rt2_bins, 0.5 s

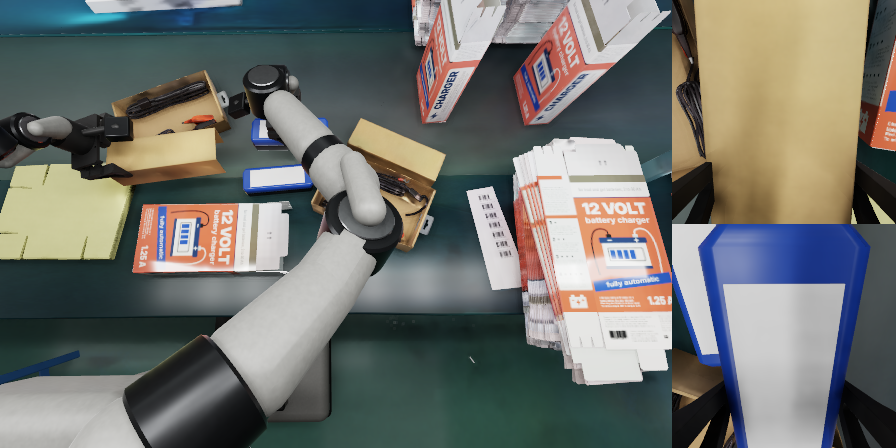R 534 -170 138, -2 1 -100, 100 1 -2, 64. L 462 185 151, 11 -27 -96, -99 -14 -7, 79. Camera 130 -278 788, 26 0 -96, -1 -100 -1

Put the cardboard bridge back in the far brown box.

0 101 90 129 127 128 105 108 159 138 129 127 128 141 59
